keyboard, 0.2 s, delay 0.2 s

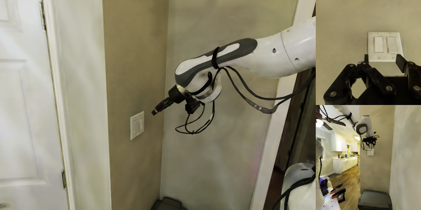R 2 235 775, -64 69 34, -46 1 -89, 61. Camera 651, 1 26 97, 100 -3 0

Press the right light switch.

> z27
